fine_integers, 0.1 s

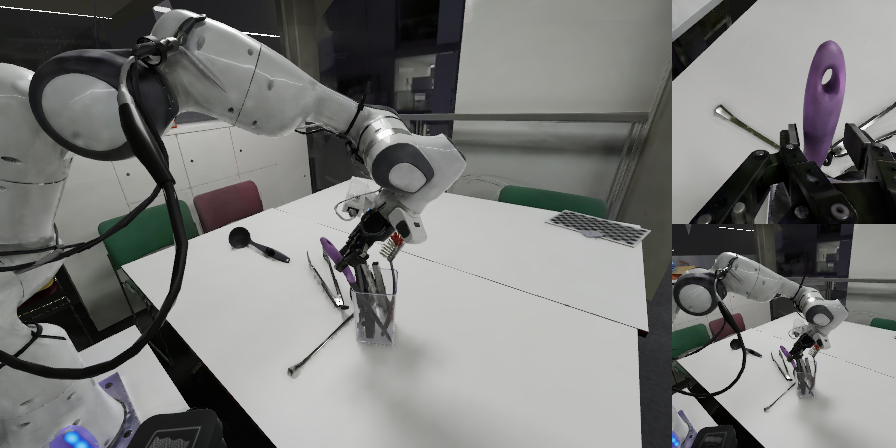R 529 -182 224, -31 58 -75, 82 57 10, 44. Camera 107 -586 586, 65 64 -42, 68 -73 -6
52914,-18175,22402,-11164,-22403,-5461,4370

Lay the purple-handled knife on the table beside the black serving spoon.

52298,-17809,22314,-11356,-22635,-5363,4428
